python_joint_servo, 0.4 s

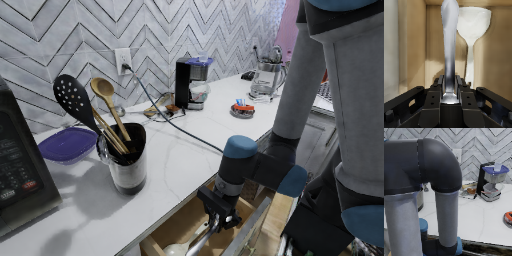R joints -163 -61 154 -185 -80 -74, 230 252 -93, -1 17 -99, 100 2 -1, 18. Camera 75 566 464, 57 -63 -53, -72 -70 6
arm.servo_j([-2.849, -1.071, 2.696, -3.235, -1.401, -1.292])
arm.gripper.move(0.018)

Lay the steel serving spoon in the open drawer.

arm.servo_j([-2.864, -0.982, 2.647, -3.217, -1.384, -1.313])
arm.gripper.move(0.000)
